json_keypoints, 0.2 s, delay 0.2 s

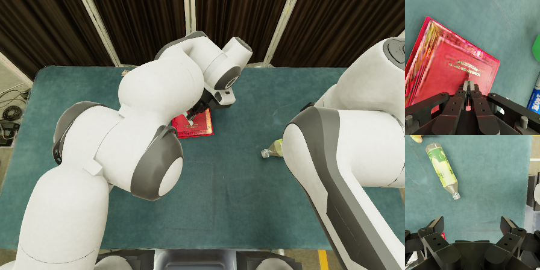R 335 -256 313, 2 0 -100, -100 3 -2, 85. L 551 24 36, -31 49 -82, -43 69 58, 1. Camera 138 -16 854, 38 0 -93, 2 -100 1
{"right": {"points": [332.5, -256.1, 432.6, 387.6, -258.0, 313.8, 282.8, -254.6, 311.5]}, "left": {"points": [588.0, -34.3, 133.5, 545.9, 31.4, 41.7, 555.2, 16.5, 29.3]}}

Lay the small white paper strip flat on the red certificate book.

{"left": {"points": [589.2, -34.7, 133.6, 544.4, 36.4, 46.0, 560.1, 11.1, 25.0]}}
